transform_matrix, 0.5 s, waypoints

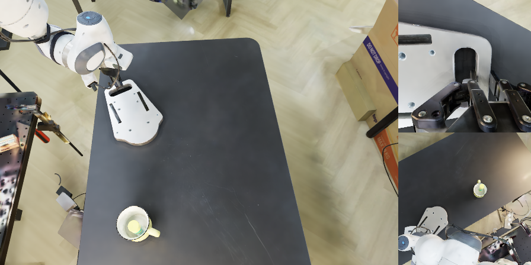R 418 396 21, -3 5 -100, -40 91 6, 20. Camera 691 -291 907, 3 46 -89, 100 -7 0
matrix: -0.916 -0.400 -0.026 0.418 -0.401 0.915 0.052 0.396 0.004 0.058 -0.998 0.021; gripper: 0.020

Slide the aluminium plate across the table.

matrix: -0.907 -0.420 -0.030 0.417 -0.422 0.905 0.056 0.395 0.004 0.063 -0.998 0.032; gripper: 0.000
